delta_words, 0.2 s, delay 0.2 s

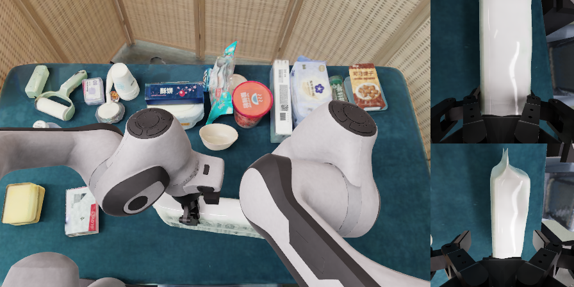R 102 648 113, -26 95 -17, -10 -21 -97, 85. L -23 710 107, 21 95 -25, -14 -22 -97, 48. Camera 852, 2 93 36, 100 -2 0

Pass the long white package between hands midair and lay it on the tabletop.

R left 15 down 41 near 16 tipaway 0 L close 40
